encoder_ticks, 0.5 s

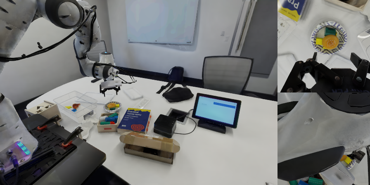R joints -30 43 28 -119 -30 164 -30, 604 41 144, 14 16 -98, -73 68 1, 88. Camera -65 -626 639, 76 46 -46, 51 -86 -3
1702,2541,2370,696,1705,3910,1710,88

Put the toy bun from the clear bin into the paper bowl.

1701,2537,2371,693,1706,3908,1707,88
